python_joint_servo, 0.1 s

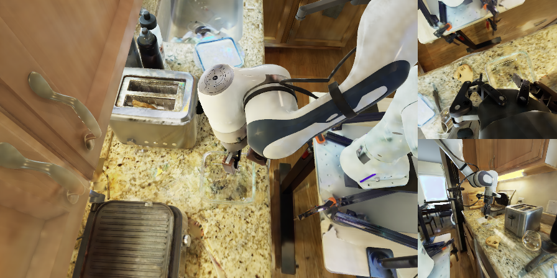R joints -6 -2 16 -135 3 120 27, 424 83 124, -24 -2 -97, 31 94 -9, 83. Camera 494 400 828, 4 -46 -89, -100 -9 0
arm.servo_j([-0.096, -0.034, 0.271, -2.348, 0.045, 2.093, 0.477])
arm.gripper.move(0.083)

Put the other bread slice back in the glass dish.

arm.servo_j([-0.196, 0.000, 0.157, -2.336, 0.169, 2.011, 0.367])
arm.gripper.move(0.088)
